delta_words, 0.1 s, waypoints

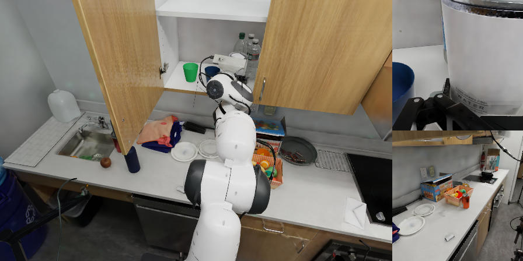R 194 539 990, 37 31 87, 92 1 -40, 81. Camera 1122, 0 67 74, 100 0 0

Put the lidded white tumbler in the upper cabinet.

R right 1 down 4 away 7 cw 1 close 40
